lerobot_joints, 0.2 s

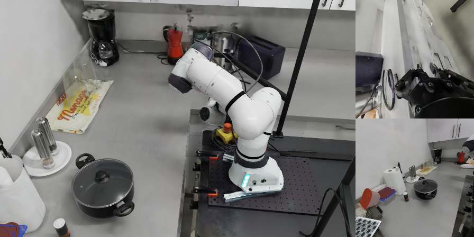R joints -28 70 -43 -122 -94 165 79, -31 -499 -59, -64 -51 -57, 19 62 -76, 34. Camera 202 880 1108, 7 -76 -64, -100 -10 0
{"j1.pos": -28.1, "j2.pos": 69.6, "j3.pos": -43.2, "j4.pos": -121.5, "j5.pos": -94.2, "j6.pos": 164.6, "j7.pos": 78.8, "grip.pos": 38}

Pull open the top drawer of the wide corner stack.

{"j1.pos": -28.3, "j2.pos": 71.5, "j3.pos": -43.2, "j4.pos": -119.7, "j5.pos": -93.8, "j6.pos": 163.6, "j7.pos": 81.3, "grip.pos": 38}
